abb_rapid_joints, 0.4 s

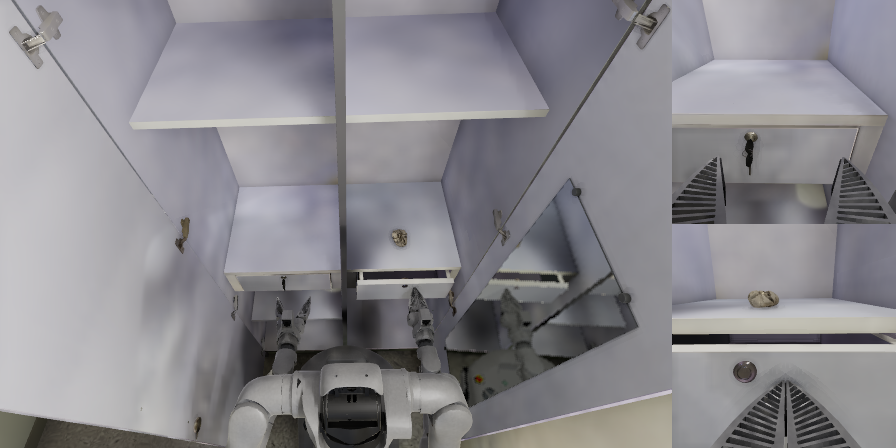R joints -102 -2 9 -93 5 18 9, 490 -296 -66, 98 1 -19, 1 -100 0, 0. L joints 120 18 6 -140 -14 20 19, 422 213 17, 91 1 -41, 1 -100 0, 119. Camera -144 10 1375, 57 2 -82, -1 -100 -3
T_ROB_R: MoveAbsJ [-102.3,-1.8,8.7,-93.0,5.5,17.8,9.3], vmax, fine, tool0;
T_ROB_R: g_MoveTo 0.0;
T_ROB_L: MoveAbsJ [120.2,18.0,6.3,-139.6,-13.8,20.2,18.8], vmax, fine, tool0;
T_ROB_L: g_MoveTo 119.0;

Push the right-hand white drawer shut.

T_ROB_R: MoveAbsJ [-94.9,-2.5,8.0,-89.2,4.5,14.3,8.5], vmax, fine, tool0;
T_ROB_L: g_MoveTo 120.0;
